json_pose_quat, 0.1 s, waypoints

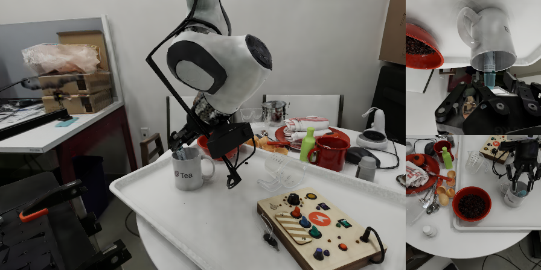R 482 122 124, -6 69 -72, -100 -9 0, 47. Camera 155 -369 396, 59 71 -39, 75 -66 -7
{"arm": {"position": [0.482, 0.122, 0.124], "rotation": [0.251, -0.686, 0.625, 0.276], "gripper": 0.047}}

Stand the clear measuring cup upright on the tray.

{"arm": {"position": [0.484, 0.095, 0.163], "rotation": [0.250, -0.686, 0.624, 0.277], "gripper": 0.046}}
